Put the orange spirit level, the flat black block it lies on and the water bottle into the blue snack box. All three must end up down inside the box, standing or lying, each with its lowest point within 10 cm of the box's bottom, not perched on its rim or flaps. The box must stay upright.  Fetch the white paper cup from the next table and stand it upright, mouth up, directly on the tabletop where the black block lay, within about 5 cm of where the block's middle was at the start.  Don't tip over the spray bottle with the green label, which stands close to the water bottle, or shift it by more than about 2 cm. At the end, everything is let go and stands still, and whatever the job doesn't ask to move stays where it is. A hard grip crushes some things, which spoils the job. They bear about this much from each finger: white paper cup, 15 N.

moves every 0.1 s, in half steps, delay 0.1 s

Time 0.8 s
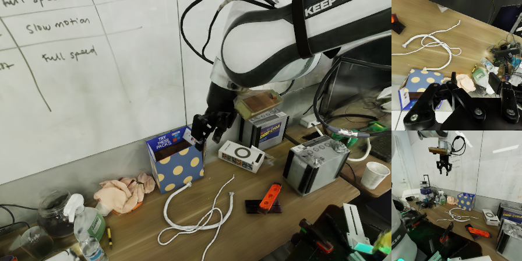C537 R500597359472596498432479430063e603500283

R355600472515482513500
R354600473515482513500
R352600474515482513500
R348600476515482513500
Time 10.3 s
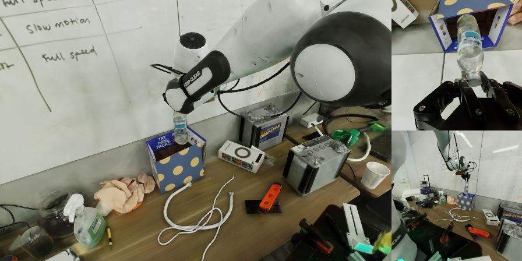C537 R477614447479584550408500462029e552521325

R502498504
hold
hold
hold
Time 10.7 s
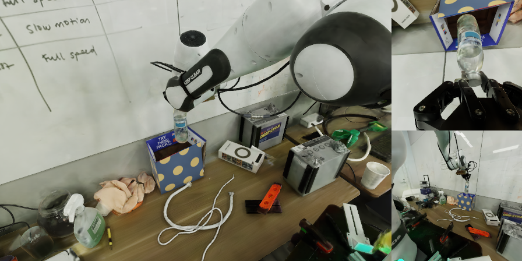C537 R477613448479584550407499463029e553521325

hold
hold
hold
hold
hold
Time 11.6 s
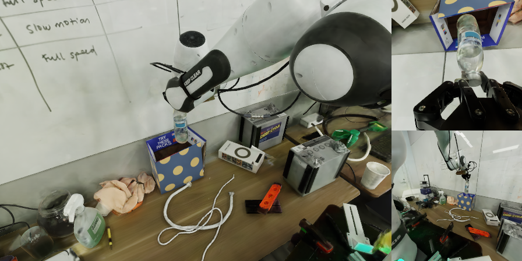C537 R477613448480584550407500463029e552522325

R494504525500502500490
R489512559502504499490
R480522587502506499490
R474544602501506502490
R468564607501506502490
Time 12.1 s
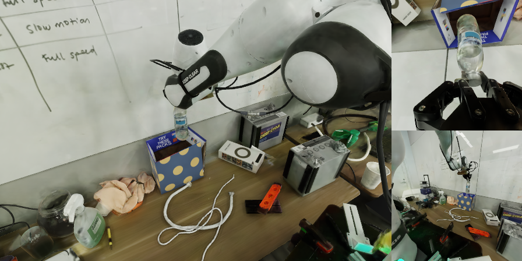C537 R477614454481584551407501464029e551526329

R467596587
R467620569
R471642545
R473648531
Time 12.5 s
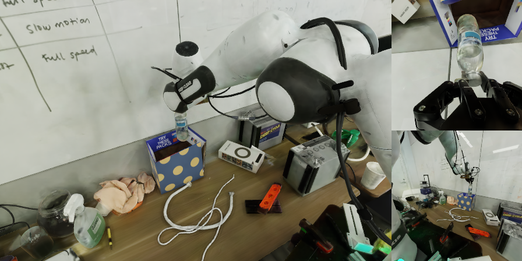C537 R476627465484585551405502467029e546538338

R475650526503498505490
R478650519503498507490
R480648519505500506490
R480648519505500506490
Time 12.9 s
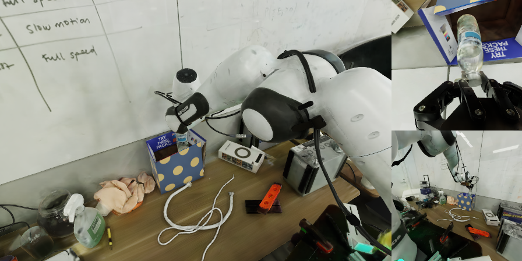C537 R475651467484586549406502467029e542553344

R480636519505500506490
R480624519506500508490
R480598519506500508490
R480576519506498508490
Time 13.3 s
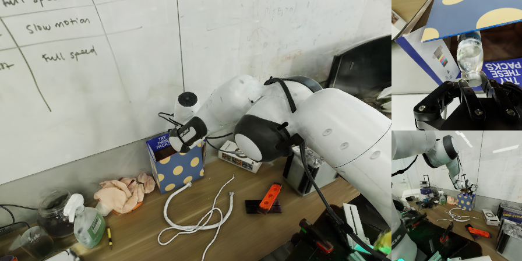C537 R475672467485586549405502467029e540567348

R479548517505498506490
R480528514505498506490
R481510511505498506490
R482502509505500506490
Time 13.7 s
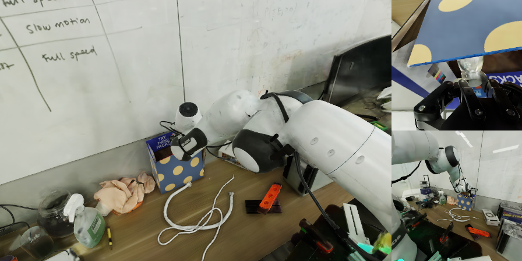C537 R475681469484585550406502467029e540576350

R487504504503500505490
R488502503503500505490
R490504503503500505517
R490504503503500505517
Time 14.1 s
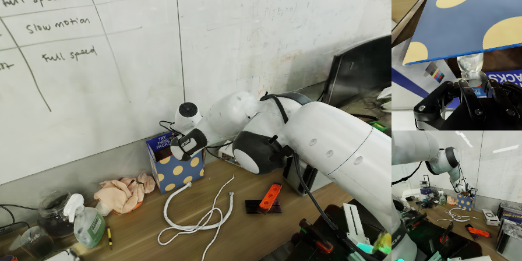C537 R474681469484585550405501467029e540577350

R490502503504498503517
R492502502503496501510
R496500500
hold
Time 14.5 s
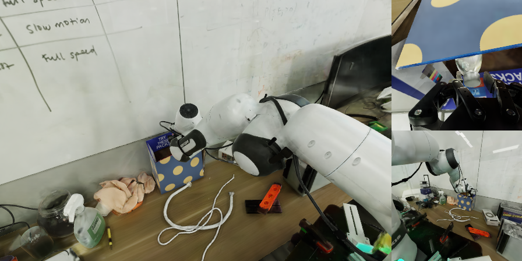C537 R473681470482584551405499468046e540578350

hold
hold
hold
hold
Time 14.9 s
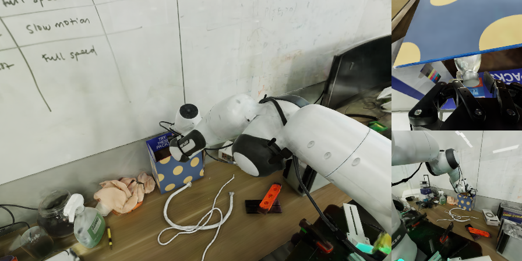C537 R473681469481584551406499467046e540579350

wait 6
R505488491
R506474486
R513444467
R520416450
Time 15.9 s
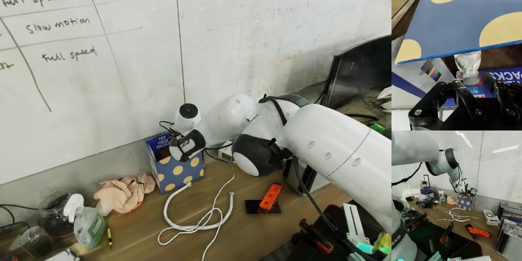C537 R472680470481583552406500466046e540576349

R538394432
R555380417
R586378403495502498500
R612378392494500496500
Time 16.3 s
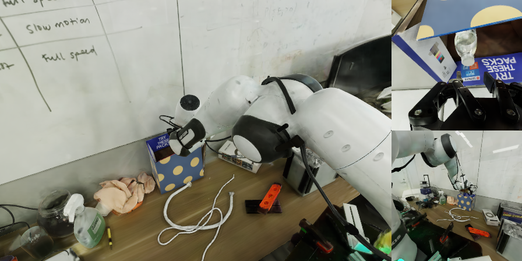C537 R475666466481582554406500467046e539561345

R633392380492504497526
R642402371490506498526
R650434360485518501523
R651462353483528502514
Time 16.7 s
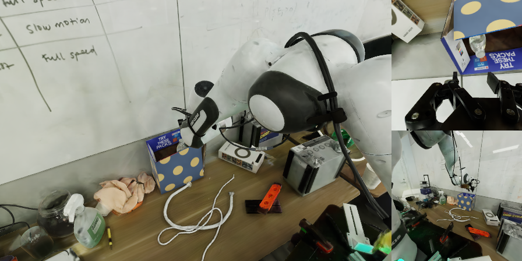C537 R492650457484582554404501470062e544539337

R653492348479542503505
R648512348478550506500
R645522350479554508500
R643526355479556508500
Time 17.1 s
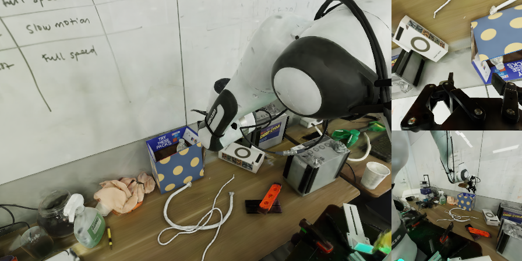C537 R515648440495586550400499491072e548525325

R643526359479558508500
R640526363479558508500
R626540361479556508500
R614556360479552508500
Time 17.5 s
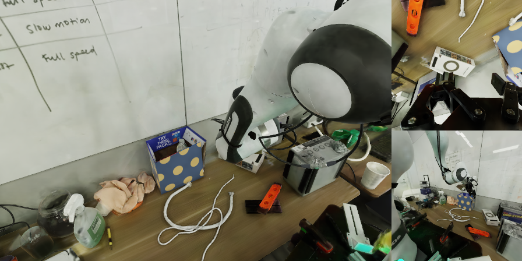C537 R538652424507590544402498520072e549519315

R594582359479548508500
R580600363481546507500
R566608370484542508500
R560610382487540506500
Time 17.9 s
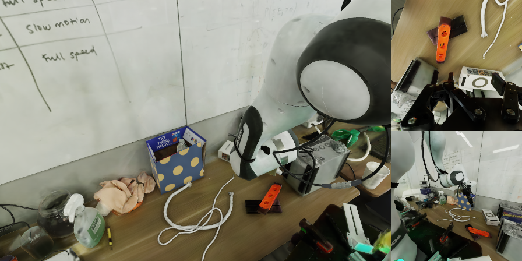C537 R554663404515594532410499544072e550518313

R549592409491532504500
R537572433495524503500
R517544463497516504500
R501526479499508503500
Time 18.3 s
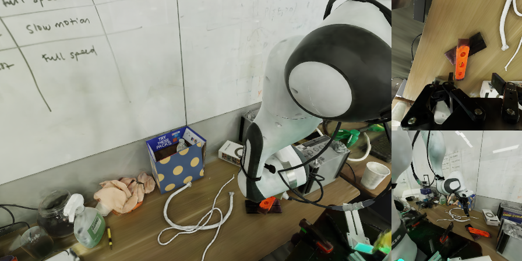C537 R563676391519595525418501557072e548521318

R493512490500504504500
R489508492
R489506492
R490506494
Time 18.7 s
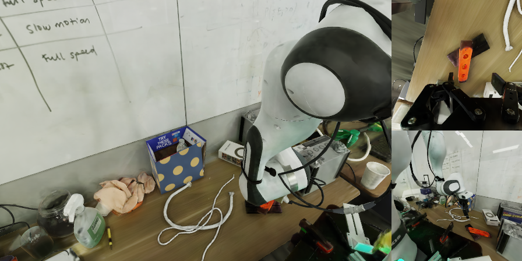C537 R564678390519595524419501559072e548522320

R492504493
R494502496
R496500497
hold
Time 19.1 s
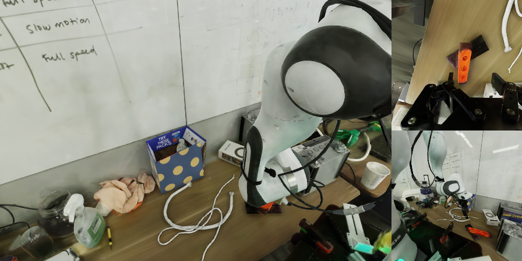C537 R563678389518595524420500560072e548522321

hold
hold
hold
hold
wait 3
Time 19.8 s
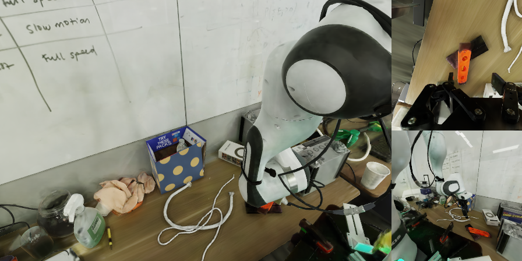C537 R562678389517595524420499560072e549522321

hold
hold
hold
hold
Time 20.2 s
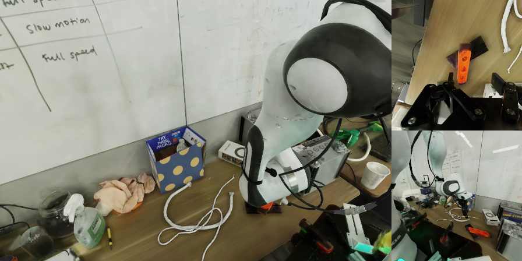C537 R562678389517596524420499559072e549522322

R501516502498500501494
R502532504496500502494
R504572509493500503500
R508606516492502506500
R510640524489502505500
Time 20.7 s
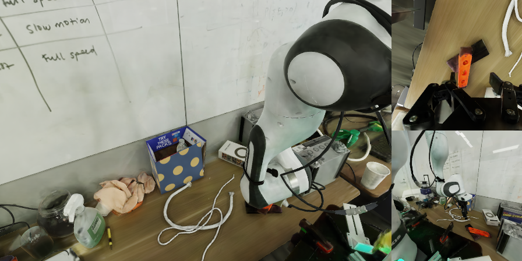C537 R562682388515597522420499559066e551524327

R514666529487500506500
R511672528489500505500
R510672526491498504500
R507654523
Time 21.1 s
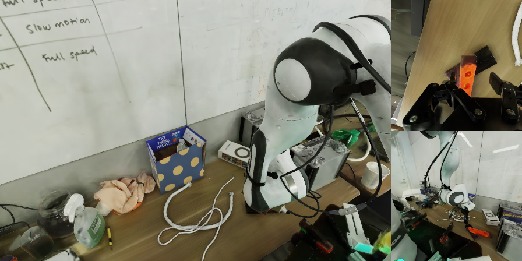C537 R565702390510598515421499561066e556538346

R503636521
R501604515
R499580512
R497554508
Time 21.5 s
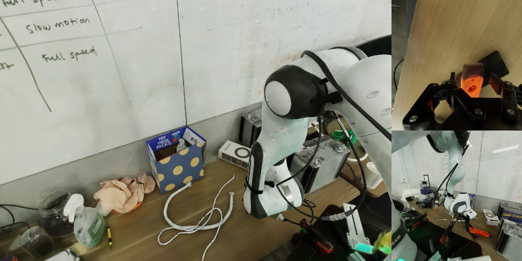C537 R566715392510599514421499561066e557550355

R498538505
R499528503
R502524499
R504524498499496498460
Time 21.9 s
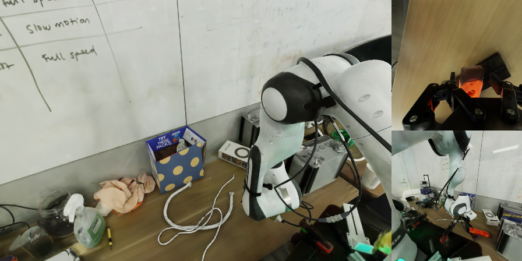C537 R565718393510598515421499561066e557554356

R504522498499498498460
R504518498499498498460
R503510501499500498460
R501504502500500500460
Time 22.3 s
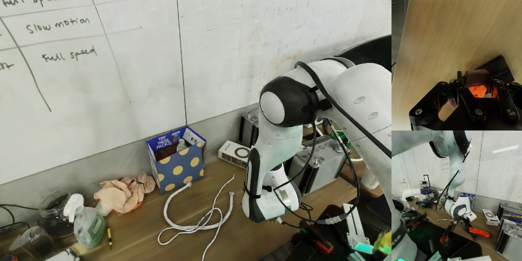C537 R565721393510599514420500560043e557556357

R500500500500502500460
R500498500500502500460
R502498499499502498460
hold
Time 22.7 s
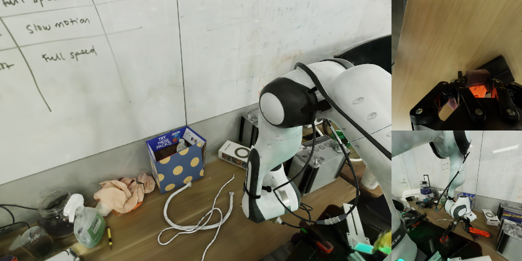C537 R565721393510598514420499560041e557556357

hold
hold
hold
R498498496
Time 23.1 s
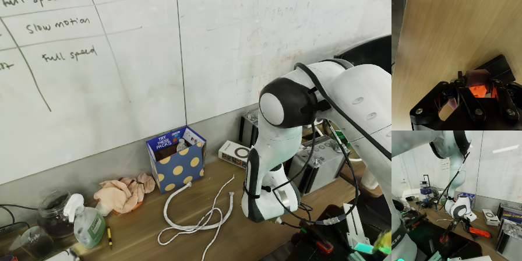C537 R566721393510598514420500560041e556557357

R498498496
R498498496
hold
hold
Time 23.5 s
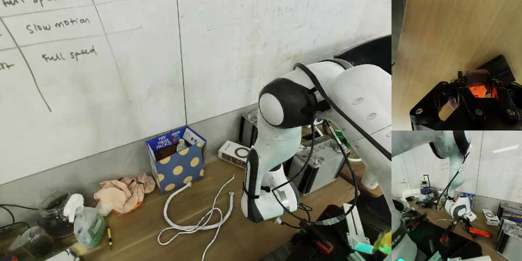C537 R565721393510598514420500560041e556557357

hold
hold
hold
hold
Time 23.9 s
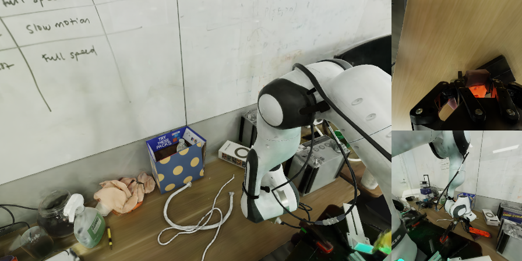C537 R565721393511598514420500560041e555556356

hold
R496482502
R493468503
R482430509503498501490
R473396513503496501490
R466360508504478498490
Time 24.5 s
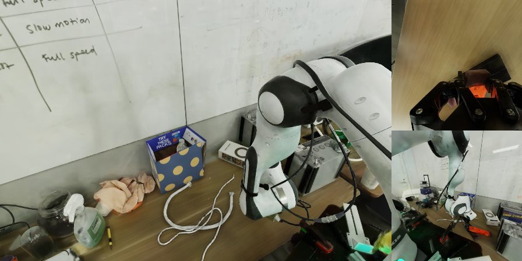C537 R564718394511599514420501559041e555553354

R462336500504462498490
R463320489505436497490
R464312477505414496490
R464320477505400491490
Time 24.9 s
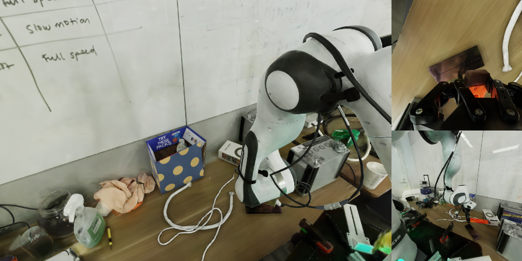C537 R556698397509598518409501541041e554536343

R461330479504394489490
R448350490506392484490
R439366498508390480490
R433380508509390478490
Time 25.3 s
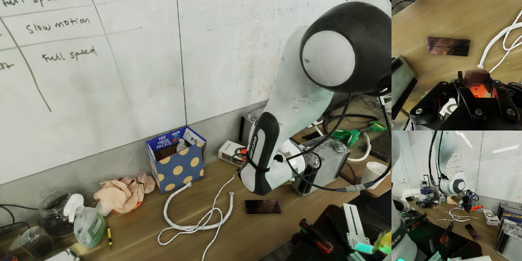C537 R549675398505597524401508490041e559519328

R429390514511390477490
R430394521511390477490
R429394528513390476490
R428392535513390476490
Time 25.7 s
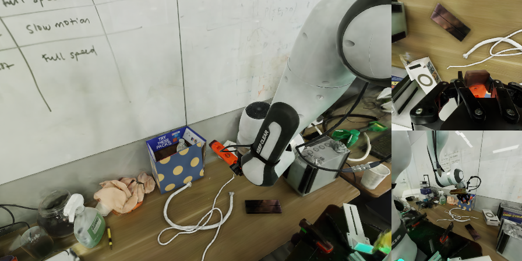C537 R538660399502595530423521440041e563511316

R425388539515390475490
R421390543516390472490
R417392549518392469490
R405402557523396464490
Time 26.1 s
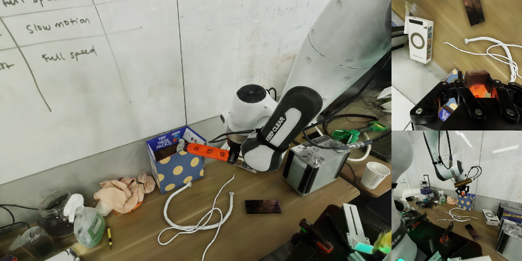C537 R528646403498594535469532410041e570507312

R395410567527398460490
R387420575531400454490
R382426582536400451490
R379432585537402449490
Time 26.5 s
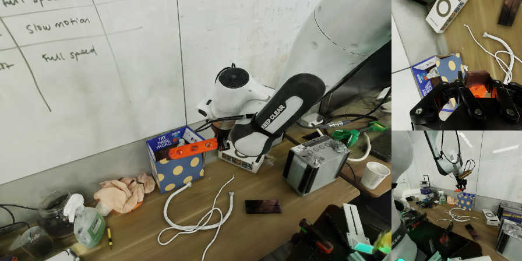C537 R513633410496590543524543413041e572506311

R376438589539402448490
R375440590539402448490
R373440591539402448490
R375446599540406449490
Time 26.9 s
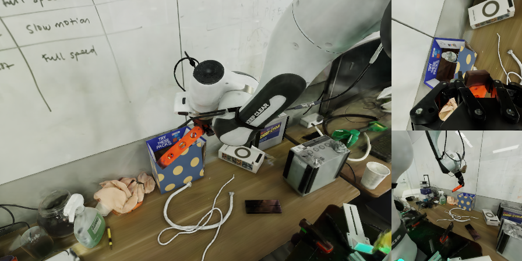C537 R497622420493583555571543444041e566509312

R375452605541410451490
R374466621541422456490
R370482635540430463490
R367496647542438466490
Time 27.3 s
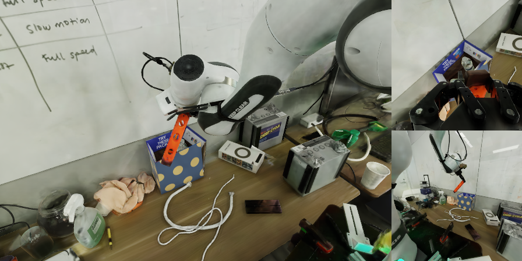C537 R482614432489575565595527485041e558514316

R363508658541442469490
R365516657540446472490
R366518654539448474490
R387516628533458482490
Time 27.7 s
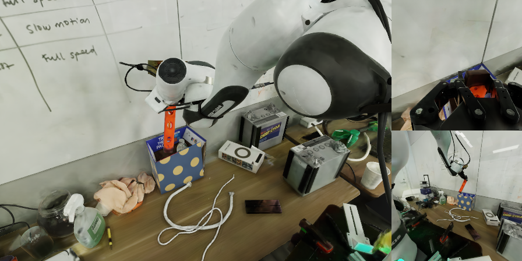C537 R466612451484566574599510513041e547527326

R404514605527464487490
R430512567520474495490
R449508542513480500490
R465506524508486503490
